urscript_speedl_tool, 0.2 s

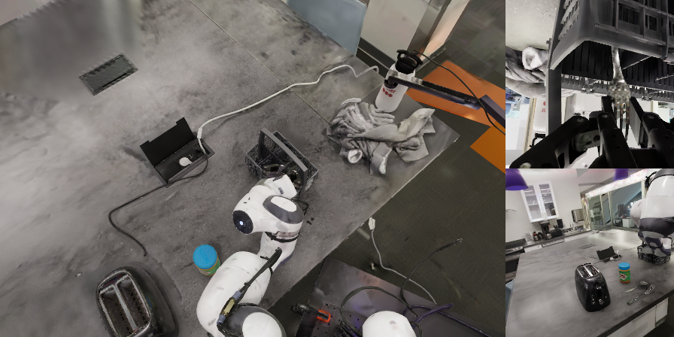R 114 1071 563, 44 53 73, -87 6 48, 21. Camera 1219, -1 89 46, 100 1 0

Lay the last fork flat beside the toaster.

speedl(in_tool([-0.051, 0.020, -0.061, 0.06, -0.31, -0.09]), a=5)
rq_move(254)
